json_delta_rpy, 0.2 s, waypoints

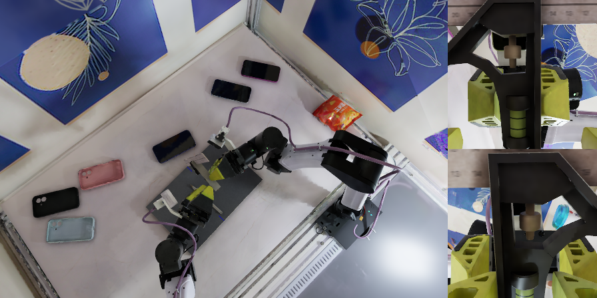R 336 -23 220, 10 99 11, 31 7 -95, 28. L 321 10 221, 35 -94 6, -32 -6 94, 68. Camera 195 58 999, 22 -20 -96, -66 -75 0

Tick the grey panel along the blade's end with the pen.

{"right": {"position": {"x": 1.0, "y": 0.1, "z": -0.1}, "rotation": {"roll": -0.2, "pitch": 0.1, "yaw": -0.2}, "grip": 0.00}}
